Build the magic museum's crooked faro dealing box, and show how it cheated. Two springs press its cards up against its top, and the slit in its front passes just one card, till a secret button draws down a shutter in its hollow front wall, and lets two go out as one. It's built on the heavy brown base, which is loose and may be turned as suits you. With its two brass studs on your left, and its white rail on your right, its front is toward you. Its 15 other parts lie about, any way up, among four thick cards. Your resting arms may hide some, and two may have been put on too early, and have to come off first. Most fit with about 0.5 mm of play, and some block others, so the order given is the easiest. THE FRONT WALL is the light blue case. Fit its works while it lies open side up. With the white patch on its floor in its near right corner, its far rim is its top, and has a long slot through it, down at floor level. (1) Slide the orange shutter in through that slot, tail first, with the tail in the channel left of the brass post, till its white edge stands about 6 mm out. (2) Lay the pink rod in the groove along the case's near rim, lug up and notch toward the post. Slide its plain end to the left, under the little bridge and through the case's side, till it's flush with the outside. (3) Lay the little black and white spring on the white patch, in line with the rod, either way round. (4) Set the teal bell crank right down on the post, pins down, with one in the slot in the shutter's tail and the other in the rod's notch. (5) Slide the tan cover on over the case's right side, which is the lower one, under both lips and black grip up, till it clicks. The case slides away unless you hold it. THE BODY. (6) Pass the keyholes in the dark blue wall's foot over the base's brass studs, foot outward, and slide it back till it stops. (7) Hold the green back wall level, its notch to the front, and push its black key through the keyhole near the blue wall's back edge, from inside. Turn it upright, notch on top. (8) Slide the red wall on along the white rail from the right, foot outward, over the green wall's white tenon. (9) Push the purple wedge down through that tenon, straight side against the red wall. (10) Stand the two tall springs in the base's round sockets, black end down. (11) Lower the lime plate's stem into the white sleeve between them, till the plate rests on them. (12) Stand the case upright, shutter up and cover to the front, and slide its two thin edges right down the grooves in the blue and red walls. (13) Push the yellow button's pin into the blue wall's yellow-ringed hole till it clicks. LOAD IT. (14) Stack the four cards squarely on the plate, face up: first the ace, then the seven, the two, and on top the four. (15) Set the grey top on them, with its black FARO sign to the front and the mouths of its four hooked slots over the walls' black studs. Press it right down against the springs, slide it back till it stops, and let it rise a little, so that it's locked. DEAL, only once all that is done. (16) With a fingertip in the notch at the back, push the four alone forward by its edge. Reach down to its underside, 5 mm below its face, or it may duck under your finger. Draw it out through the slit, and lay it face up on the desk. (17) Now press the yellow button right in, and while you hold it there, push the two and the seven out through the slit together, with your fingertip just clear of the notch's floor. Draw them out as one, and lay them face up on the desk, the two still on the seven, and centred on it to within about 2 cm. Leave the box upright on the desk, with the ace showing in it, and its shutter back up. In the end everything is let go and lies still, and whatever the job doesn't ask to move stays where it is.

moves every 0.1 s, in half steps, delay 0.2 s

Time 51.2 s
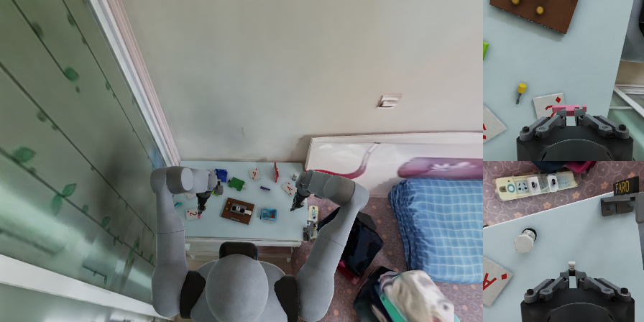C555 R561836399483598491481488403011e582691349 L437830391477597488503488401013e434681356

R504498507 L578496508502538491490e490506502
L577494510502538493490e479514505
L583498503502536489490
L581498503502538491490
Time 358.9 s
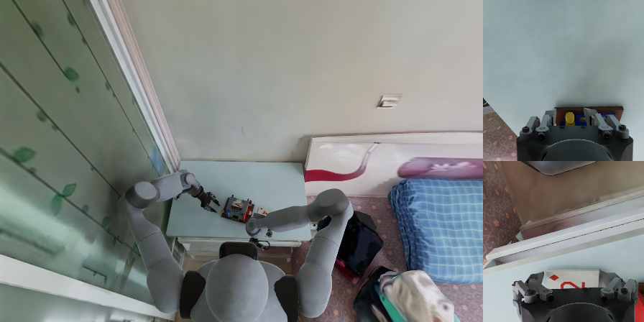C555 R516846370507596526404500526090e586724353 L459840401552584485529500596044e395713353

R546426503
R569434506
R574446507
R561456504
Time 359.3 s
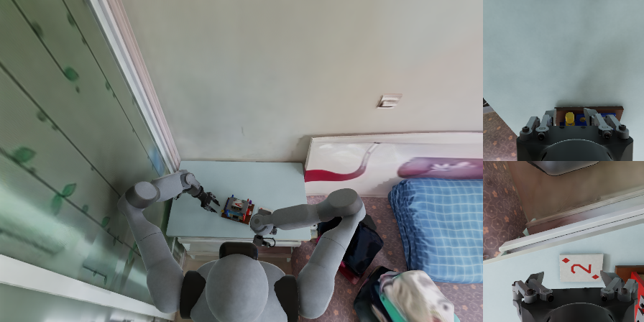C555 R526832371507596526404500526090e595715347 L459840401552584485529500596044e395713353

R531476501
R508492500
hold
hold
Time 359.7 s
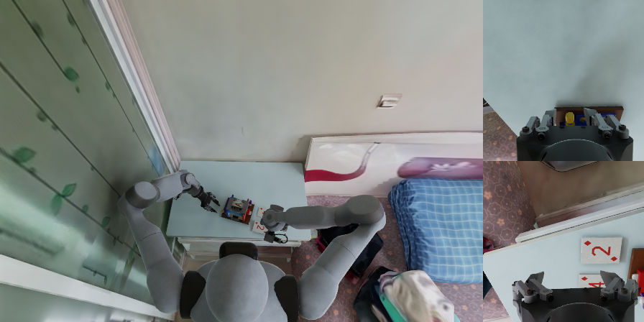C555 R533827371507596527404500527090e604710339 L459840401552584485529500596044e395713353

hold
L504502499500500500463
L508504498500500500463
L514506497500500500475
L517506494500500500494
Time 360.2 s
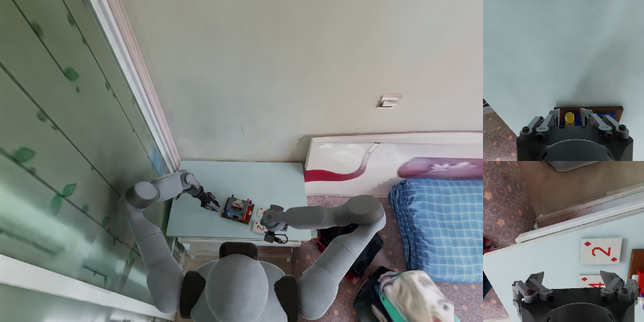C555 R533827371507596526404500527090e604710339 L459840401552584485528500596013e395713353

L513506493
L513504493
L513506495
L513504495
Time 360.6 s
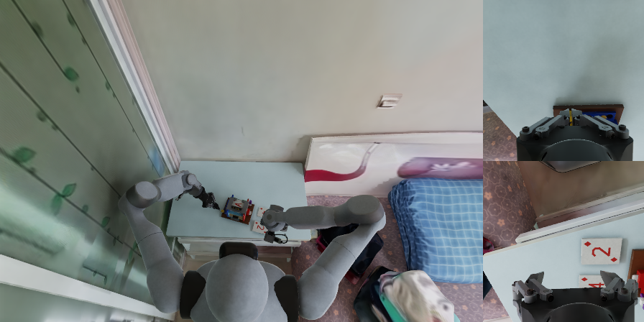C555 R533827371507596526404500527090e604710339 L461840400551584486528499596004e396713353

L511504495
L511502495
L511502495
L510502498
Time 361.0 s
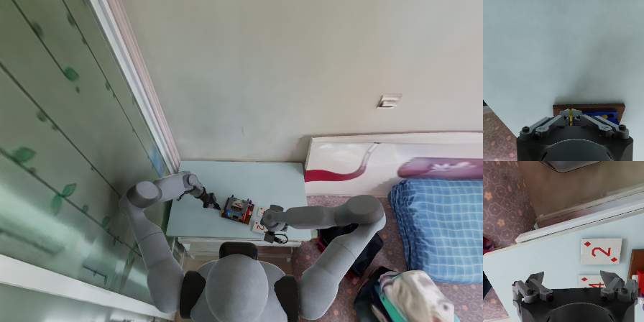C555 R533827371507596526404500527090e604710339 L462841400551585485528499596004e396713354

L508500498
L500500500
L494500501
L491498504
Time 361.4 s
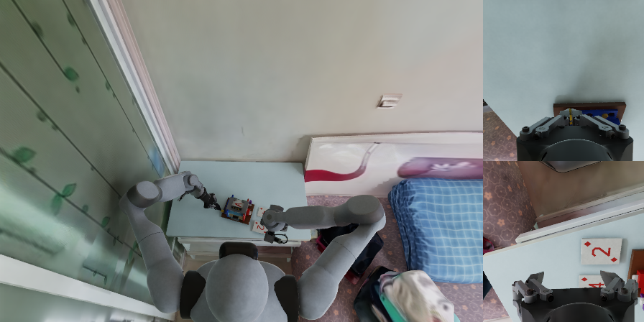C555 R533827371507596526404500527090e604710339 L462841400551584485528500596004e397713354

L488496503
L490498502
L489496505
L489496505
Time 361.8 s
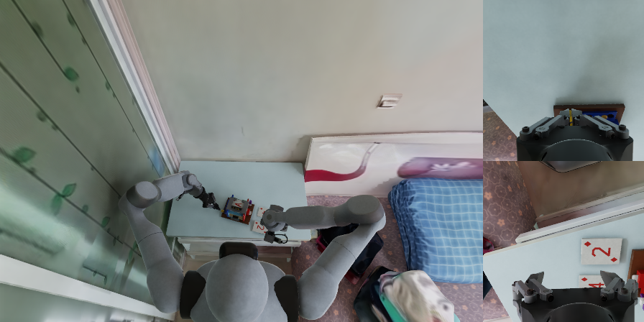C555 R533827371507596526404500527090e604710339 L460840400552584485528500596004e396713353

L489496505
L494498501
hold
hold
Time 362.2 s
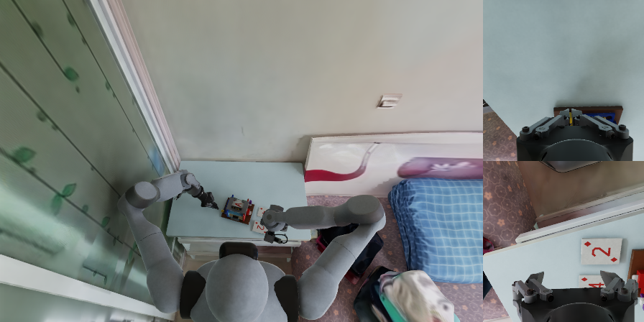C555 R533827371507596526404500527090e604710339 L459839401552584485528500596004e395713353

hold
L500500500500500500540
L500500500500500500540
L500500500500500500535
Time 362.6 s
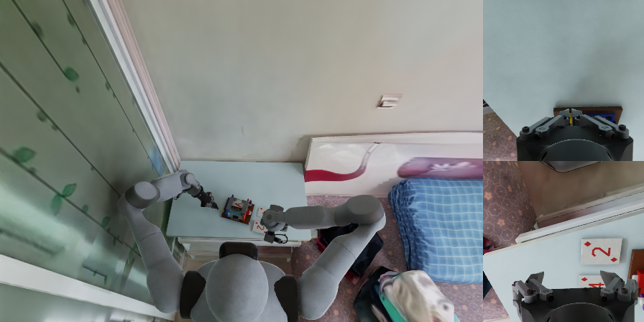C555 R533827371507596526404500527090e604710339 L459839401552584485528500596015e395713353

L500500500500500500516
L500500500500500500506
hold
hold
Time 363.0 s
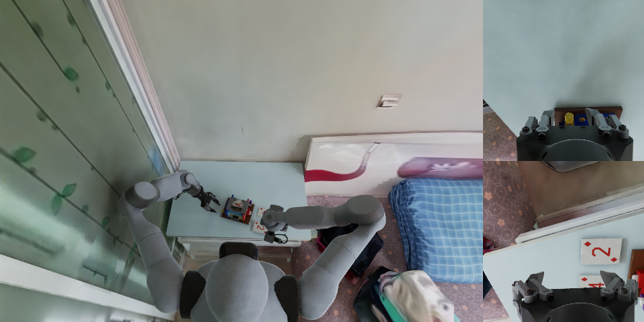C555 R533827371507596526404500527090e604710339 L459839401552584485528500596050e395713353

hold
hold
hold
hold
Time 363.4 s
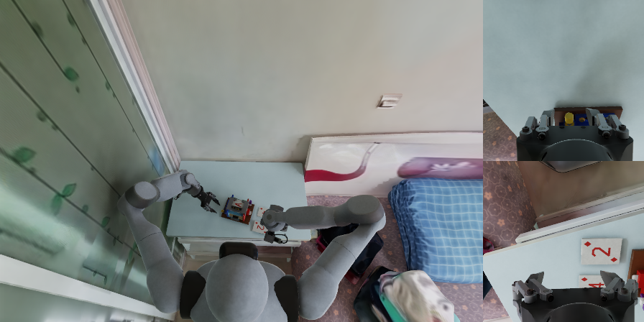C555 R533827371507596526404500527090e604710339 L459839401552584485528500596050e395713353

hold
hold
hold
hold
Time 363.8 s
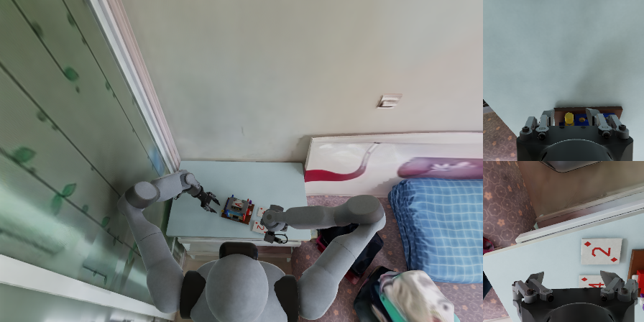C555 R533827371507596526404500527090e604710339 L459839401552584485528500596050e395713353

hold
hold
hold
hold
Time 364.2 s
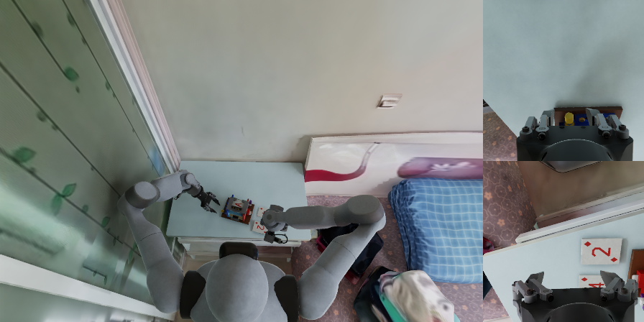C555 R533827371507596526404500527090e604710339 L459839401552584485528500596050e395713353

done
